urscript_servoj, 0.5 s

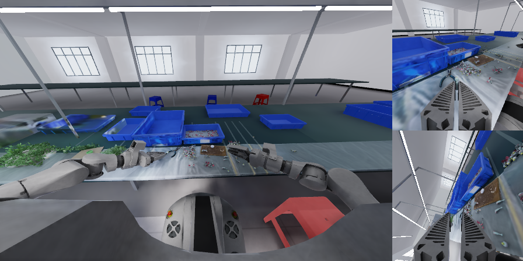R joints -101 -35 18 -104 100 -57 13, 252 -157 155, 63 77 -13, 18 -31 -93, 32. L joints 114 74 -7 -111 -60 11 -18, 285 250 82, 69 -54 -48, -61 -79 2, 8. Base. Camera -239 26 568, 86 2 -51, 1 -100 -1
servoj([-1.7568, -0.6169, 0.3120, -1.8197, 1.7540, -0.9962, 0.2209]) # right
rq_move(186) # right
servoj([1.9926, 1.2951, -0.1156, -1.9355, -1.0484, 0.1868, -0.3198]) # left
rq_move(238) # left
set_base([0.000, 0.000, 0.0000])

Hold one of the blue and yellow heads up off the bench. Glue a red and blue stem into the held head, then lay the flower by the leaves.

rq_move(183) # right
servoj([2.0060, 1.2622, -0.2233, -1.8943, -1.0201, 0.3549, -0.3430]) # left
rq_move(255) # left
set_base([0.000, 0.000, 0.0002])
